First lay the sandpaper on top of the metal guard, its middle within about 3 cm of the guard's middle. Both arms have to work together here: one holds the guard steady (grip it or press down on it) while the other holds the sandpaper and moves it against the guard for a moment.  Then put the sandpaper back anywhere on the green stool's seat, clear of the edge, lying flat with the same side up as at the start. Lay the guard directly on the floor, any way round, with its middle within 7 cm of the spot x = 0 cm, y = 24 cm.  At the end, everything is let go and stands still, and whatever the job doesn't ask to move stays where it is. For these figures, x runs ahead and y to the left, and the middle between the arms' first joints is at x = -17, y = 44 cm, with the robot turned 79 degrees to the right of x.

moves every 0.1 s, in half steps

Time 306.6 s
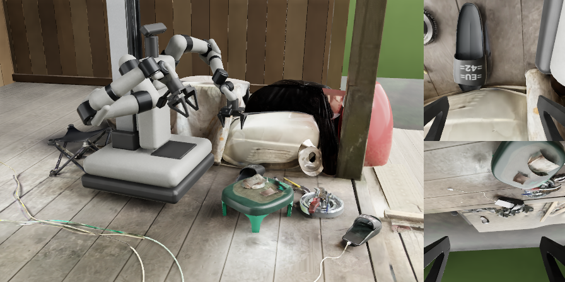C521 R484618628554582480537498593089e389616623 L529666726502600498407503538089e498581798

L501502487501502497500
L504506477505506496500
L503510452508512493500
L506512438509514490500
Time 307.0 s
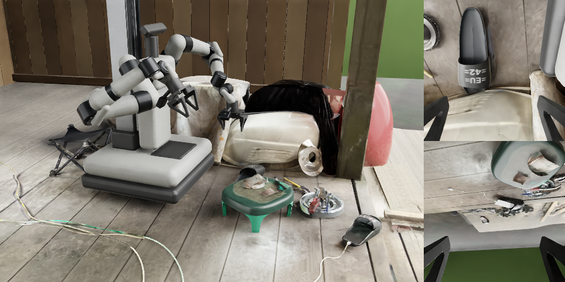C521 R484618628554582480537498593089e389616623 L529668720505600501410504543089e502584793

L505506447505512492500e537504445
L505506447505512492500e535498440
L514506441510514488500
L511508423509518486500
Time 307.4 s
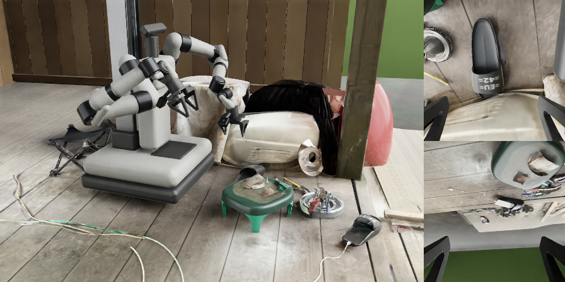C521 R484618628554582480537498593089e389616623 L530671709512599506414507551089e510586781

L501504448505512492500
L504506455505510492500
L510512449511512489500
L506512427511516489500
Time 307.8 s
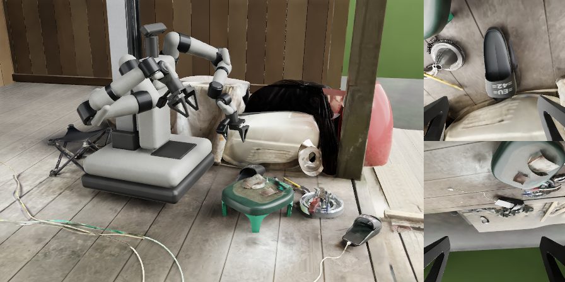C521 R484618628554582480537498593089e389616623 L530673698518598509420509559089e515588768

L501502448505512492500
L506504455507510491500
L510512449510512488500
L507510424509518486500
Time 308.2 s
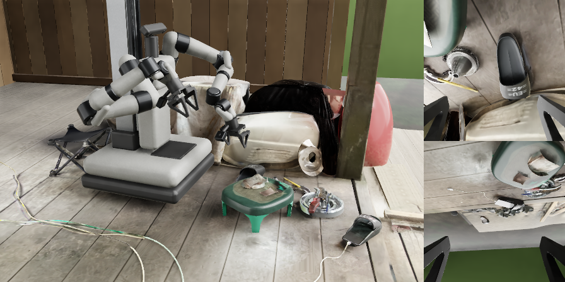C521 R484618628554582480537498593089e389616623 L531675687525596513426510566089e517590754

L500502451505512492500
L504504454508512493500
L512510448511512489500
L505512423510518488500
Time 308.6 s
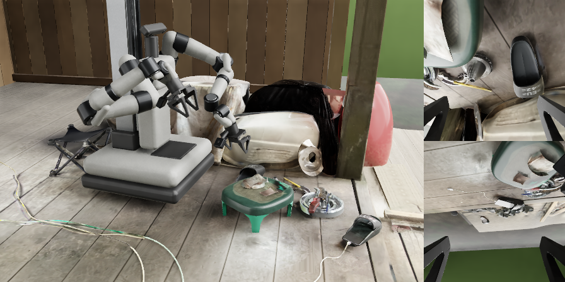C521 R484618628554582480537498593089e389616623 L533678676531594516432511572089e516591742

L496504446505514492500
L500504451505514492500
L511510446510514488500
L507512429510518488500
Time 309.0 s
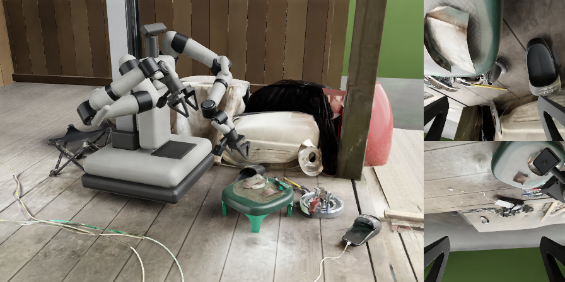C521 R484618628554582480537498593089e389616623 L534679665539590517440511579089e513592730

L494504446506514493500
L499510453506512493500
L511520446511514489500
L510518447509514490500
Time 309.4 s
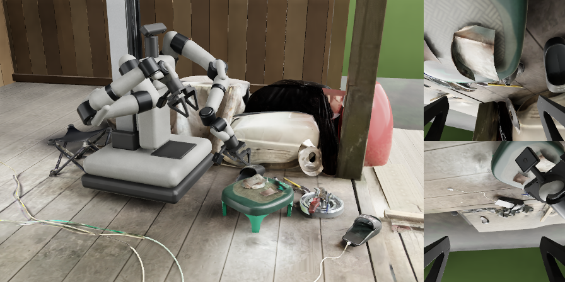C521 R484618628554582480537498593089e389616623 L535682655546587518447510584089e509595720

L503522452506514493500
L514528469506510493500
L518528480505506496500
L519522493
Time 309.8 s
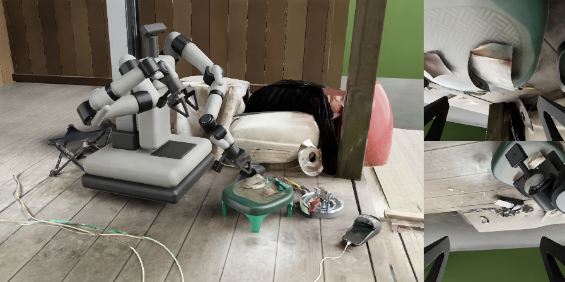C521 R484618628554582480537498593089e389616623 L537688649548586518452508587089e505599714

L519518499
L515514499
L513512499
L512508498
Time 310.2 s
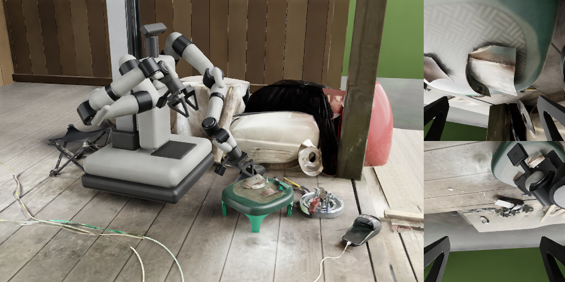C521 R484618628554582480537498593089e389616623 L539691650548586519452508588089e505602714

L510504498
L510504498
L510504498
L513506499
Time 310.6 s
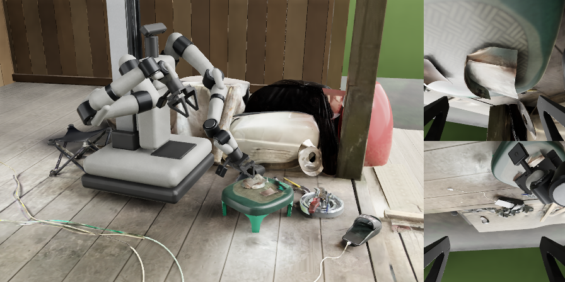C521 R484618628554582480537498593089e389616623 L541693650548586519453508588089e505603714

L510504498
L507500497
L505496496
L505496496
L505496496
L505496496
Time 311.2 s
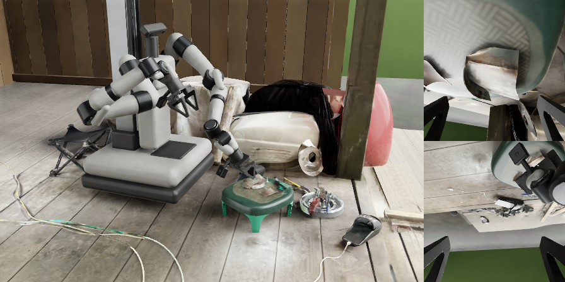C521 R484618628554582480537498593089e389616623 L541693650549585518453508588089e505603714

L505496496
L503496497
hold
hold
L502504499
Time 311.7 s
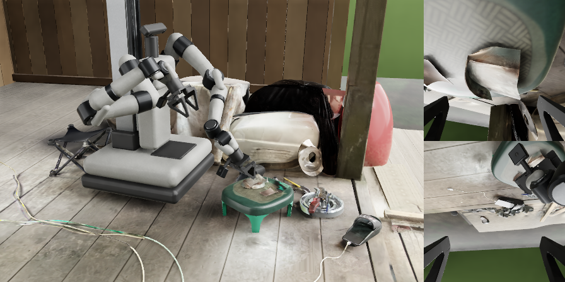C521 R484618628554582480537498593089e389616623 L542693650549585518453508588089e504604714

L503508501
L503512503
L501512502
L501510502
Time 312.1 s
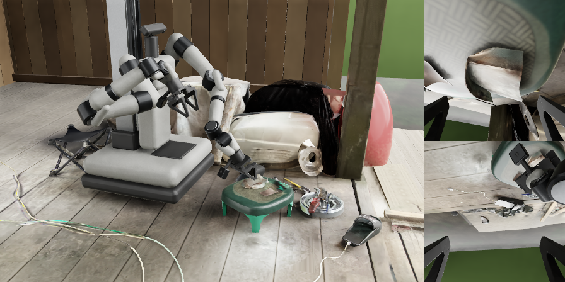C521 R484618628554582480537498593089e389616623 L543695650549585518453508588089e504605713

L501512502
L501514504
L501510504
L501510502
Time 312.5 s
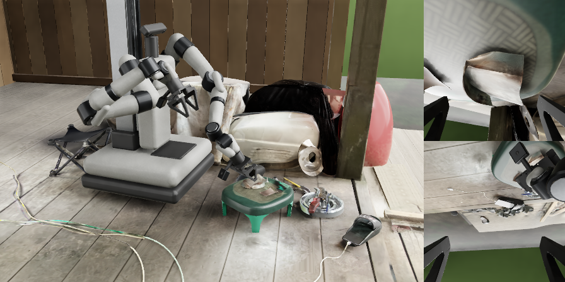C521 R484618628554582480537498593089e389616623 L543697651549585518453509588089e504606713

L503512501
L501514502500502500500
L501510502
L501510502
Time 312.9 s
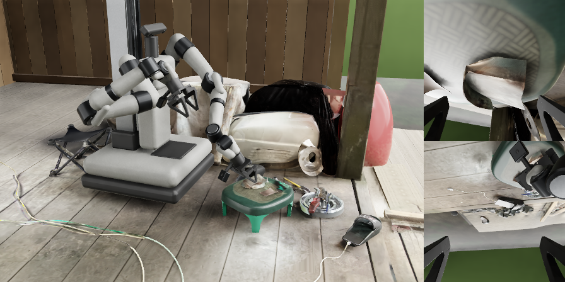C521 R484618628554582480537498593089e389616623 L544698650550585517454509588089e503607713

L501512504
L499514503
L498510501
L498510501
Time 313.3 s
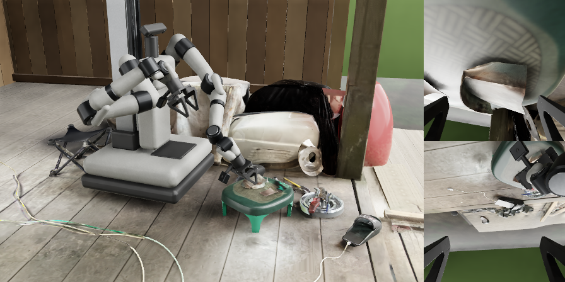C521 R484618628554582480537498593089e389616623 L544700651550585517454509588089e503608713

L499512503
L496516501
L498512501
L498510501
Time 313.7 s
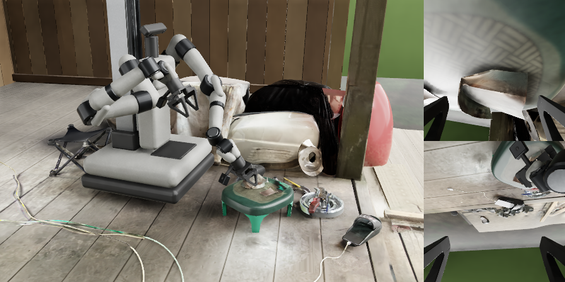C521 R484618628554582480537498593089e389616623 L544702651550585517454509588089e502610712

L498508501
L499510503
L498512501
L498512501
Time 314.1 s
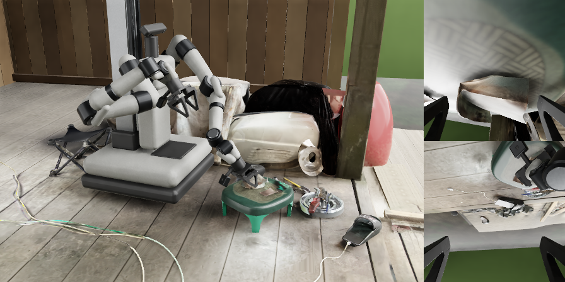C521 R484618628554582480537498593089e389616623 L544704651550585518454509588089e501611712

L496512501
L496510501
L498510501
L500500500
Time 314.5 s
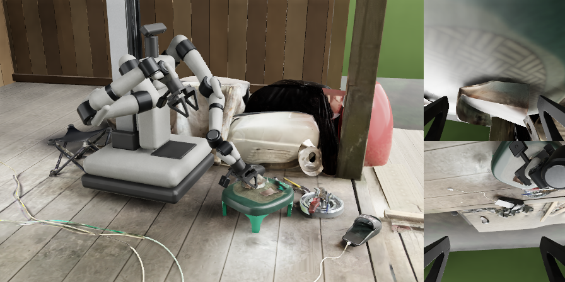C521 R484618628554582480537498593089e389616623 L544704650550585517454509588089e501612711

L500500500
hold
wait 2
L499500503
L499498503
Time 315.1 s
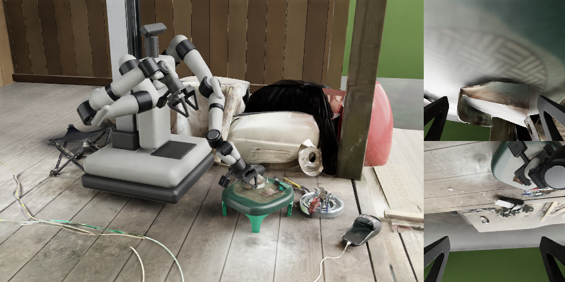C521 R484618628554582480537498593089e389616623 L544704650550585517454509588090e501612711

L501498502499500498461
L501500502500500500461
L501500502500498500476
L501500504500498500485
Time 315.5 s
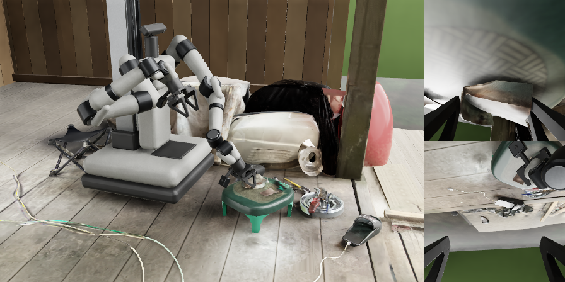C521 R484618628554582480537498593089e389616623 L544704650550585517455509589066e501611712

L498500501500500500485
L501500502500498500485
L501494502
L501488502
L501472502500500500490
L501462504501502497490
